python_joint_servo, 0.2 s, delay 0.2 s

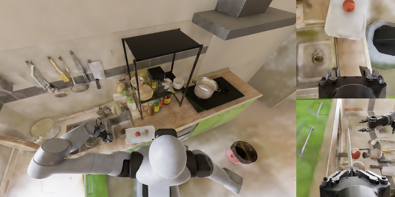R joints -82 41 -7 115 -75 18 21, 263 30 69, 41 91 -1, 0 0 100, 5. L joints 55 44 16 -117 -54 -10 43, 258 399 140, 9 -33 -94, -97 -26 0, 54. Camera -120 68 1167, 63 0 -78, -2 -100 -1
right.servo_j([-1.425, 0.714, -0.117, 2.003, -1.305, 0.309, 0.364])
right.gripper.move(0.005)
left.servo_j([0.963, 0.764, 0.277, -2.050, -0.939, -0.167, 0.744])
left.gripper.move(0.054)

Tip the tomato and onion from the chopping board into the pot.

right.servo_j([-1.478, 0.655, -0.069, 2.031, -1.268, 0.270, 0.390])
right.gripper.move(0.000)
left.gripper.move(0.055)
